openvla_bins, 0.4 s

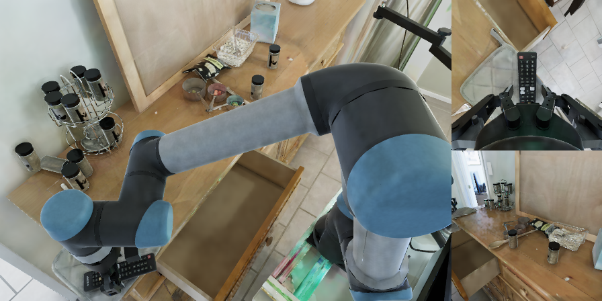R -250 274 703, 0 62 79, 29 75 -59, 65. Camera 1054, 0 -62 -78

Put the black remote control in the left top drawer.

128 129 130 127 129 128 77
